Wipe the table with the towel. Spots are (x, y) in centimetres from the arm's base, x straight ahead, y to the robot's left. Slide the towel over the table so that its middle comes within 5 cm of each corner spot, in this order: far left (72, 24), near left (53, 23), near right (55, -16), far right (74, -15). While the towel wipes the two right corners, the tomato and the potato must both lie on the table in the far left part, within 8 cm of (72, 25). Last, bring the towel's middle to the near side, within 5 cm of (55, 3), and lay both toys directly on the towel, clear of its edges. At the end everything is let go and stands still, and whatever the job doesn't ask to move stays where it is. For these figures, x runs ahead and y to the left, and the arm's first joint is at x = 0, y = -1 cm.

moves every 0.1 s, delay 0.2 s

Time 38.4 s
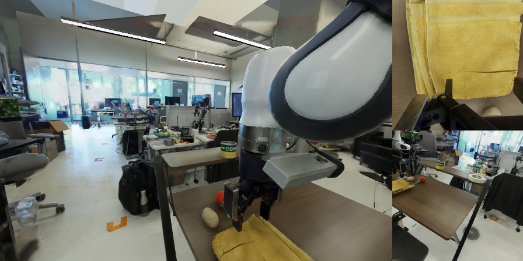C512 R537569315500600498409499460076e600424257

R500510500
R495505505
R493503507
R492502508
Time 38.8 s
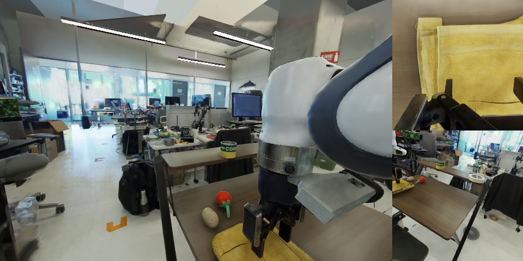C512 R543574309500600498409499459076e600423256

R492502507
R493503507
R494503506
R495503506
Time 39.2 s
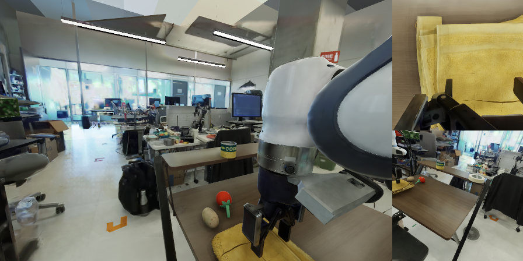C512 R543574310500600498409499458076e600423256

R497504504
R499503503
R500502502
hold
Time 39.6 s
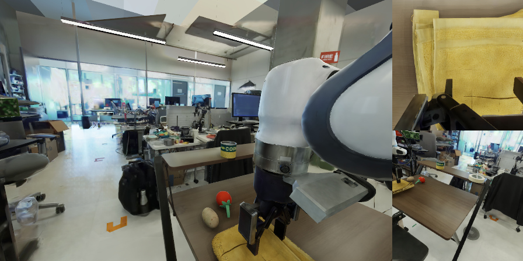C512 R541574311499600499410499457076e600424257

hold
R502499500
R502499499
R502499499
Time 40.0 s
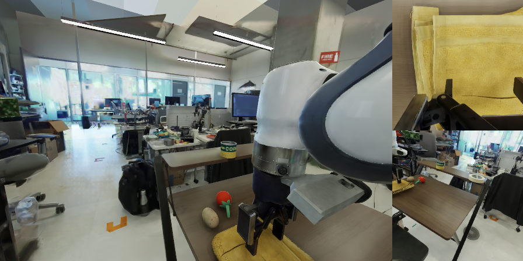C512 R541575311500600499410499457076e599425257

R501499498
R501499498
R501499498
R501499498
R502499499
R502499499
R501498499
R501498499
R500498499
R502505498
R503514496
R504524496
R503532497500501500500
R501533499
R498530502
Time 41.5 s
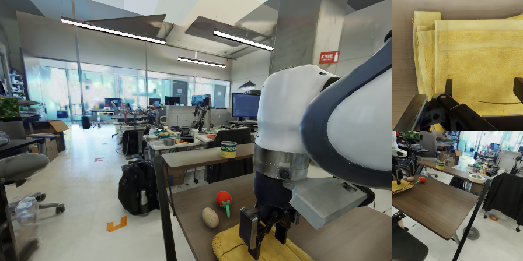C512 R543577310501600498409500458076e599426257

R495523505
R493517507502501502500
R499513510502501502500
R506512512502501502500
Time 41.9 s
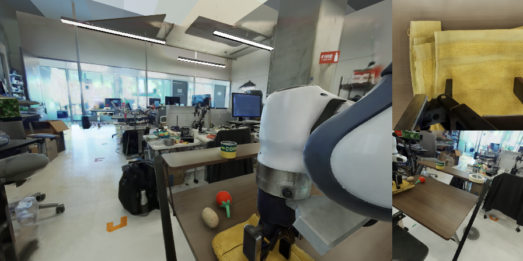C512 R544584308502600497409501458076e597430259

R519513517502501502500
R531514520502501502500
R541515522
R548515522
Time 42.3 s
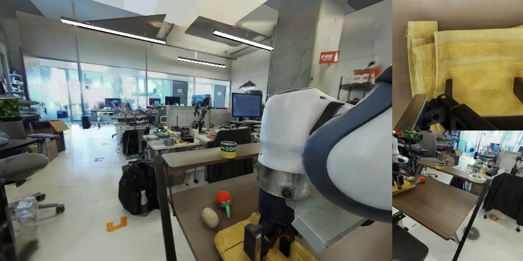C512 R546585311502600498408501460076e598430260

R544514518
R548513515
R550513513500498501500
R547513511
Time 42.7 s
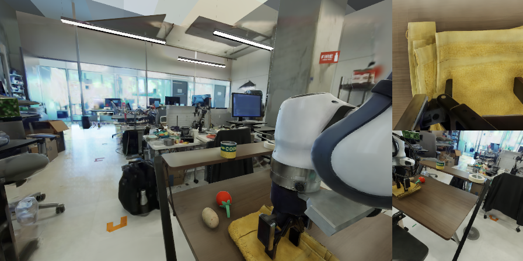C512 R557585319501600500408501462076e602430264

R549513511
R551513511499498501500
R547513509
R549513510
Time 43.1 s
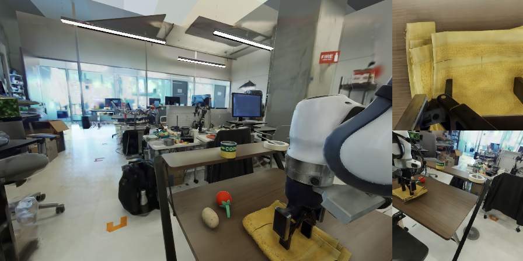C512 R569585324501600500407501463076e607429267

R549513511
R545513509
R546512509
R547512510
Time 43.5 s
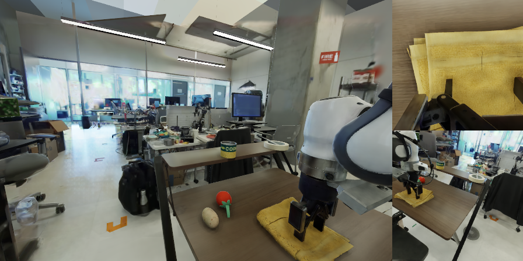C512 R581585329502600500407501463077e613428270

R544512508
R545512510
R546512510500498502500
R542512509500498502500
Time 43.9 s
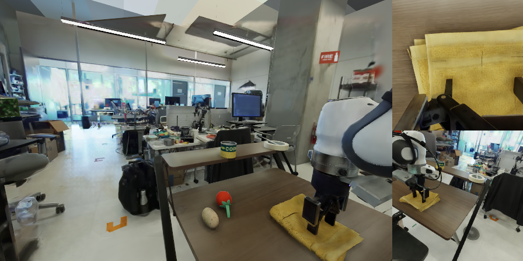C512 R594585334502600499407502463077e620428273

R544512510500498502500
R545512511500497502500
R541512510500497502500
R543512512500497502500
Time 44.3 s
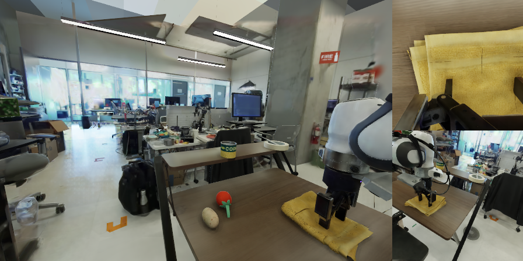C512 R606586339502600499407501463077e626428276

R543512514500497502500
R538511514500497502500
R537512516500497502500
R534513518500497502500
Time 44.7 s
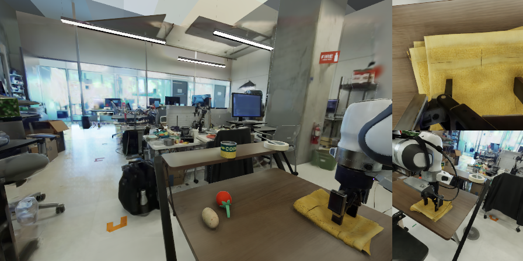C512 R619585342502600499407501463077e633428277

R526515522500497502500
R518515525500497502500
R506516530499497502500
R496517535499497502500
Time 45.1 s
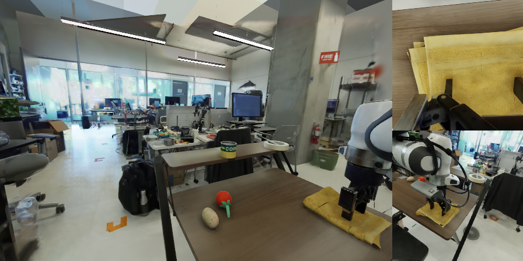C512 R629585347502600500407502463076e639429279

R486518542500498502500
R480519547500498502500
R480521542500498502500
R478522543
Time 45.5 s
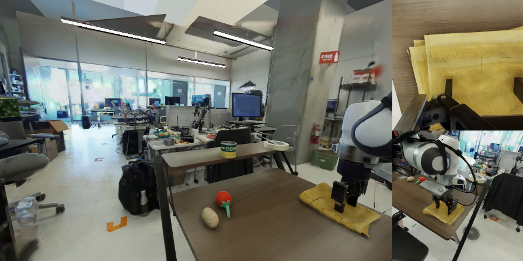C512 R630585355502600499407501463076e640432281

R476522545
R476523543
R475524545
R474524547
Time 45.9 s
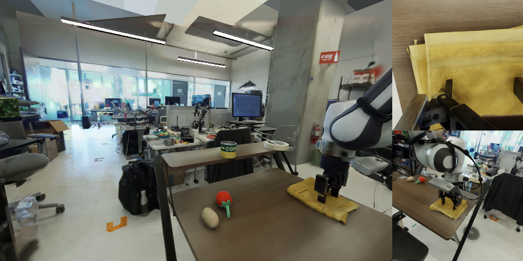C512 R625585366502600498408501461076e638439284

R475525543
R474526545501501503500
R473526547501501503500
R477527540501502503500
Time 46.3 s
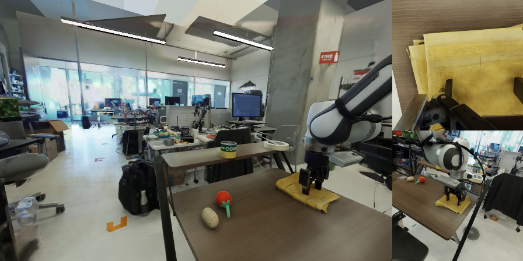C512 R619585378503600498408502460076e636448287

R478527536501502503500
R479528532501502503500
R479528523501502504500
R478528516501502504500
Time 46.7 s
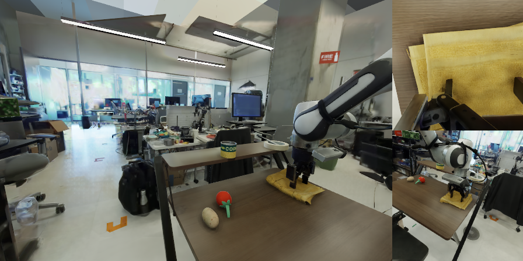C512 R614585388503600498408502460076e633458289

R479527501501502504500
R480527488501502504500
R480527471501502504500
R479526457500501504500
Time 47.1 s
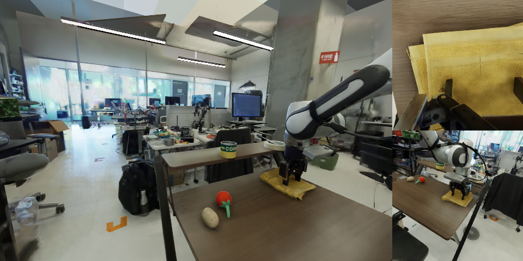C512 R610585392504600499408503460076e631464289

R481525454499501503500
R482524443498501503500
R483523436497501503500
R487522435497501502500
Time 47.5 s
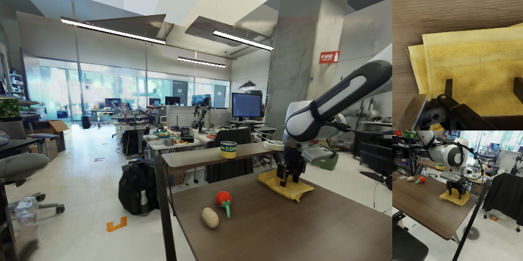C512 R605585389502600502408503461076e630458288

R488520431497501502500
R489519428497500502500
R491518432497500501500
R491518431497500501500
